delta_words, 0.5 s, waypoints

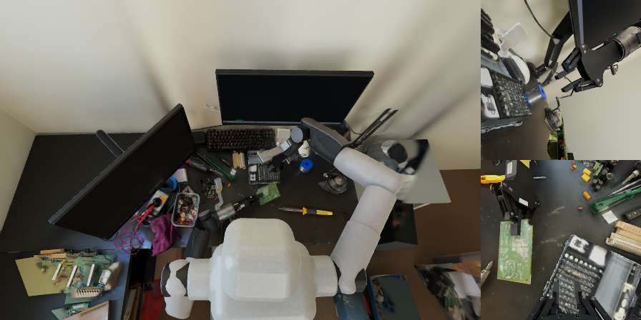R 128 1050 427, -38 90 -19, -43 0 90, 18. L 86 1097 317, 90 1 43, 20 -90 -40, 4. Camera 1192, -1 91 41, 100 1 0

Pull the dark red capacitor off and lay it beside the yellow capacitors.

R up 1 tipaway 0 open 1 L right 1 down 14 away 3 tipnear 27 ccw 2 tipright 4 close 4
